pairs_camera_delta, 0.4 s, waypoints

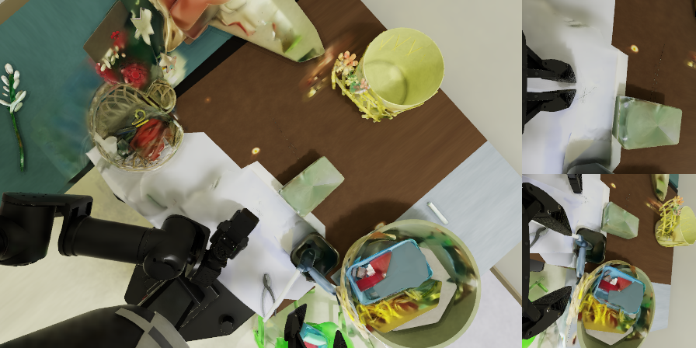R 142 328 621, 34 -40 85, 78 63 -2, 92. L -39 125 802, 30 -30 91, 77 64 -5, 10. Camera 840, 0 -7 -100

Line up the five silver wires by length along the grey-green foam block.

L: position x=+7 y=-8 z=+13 rotation rx=+0.1 ry=+0.0 rz=+0.0 grip=+1
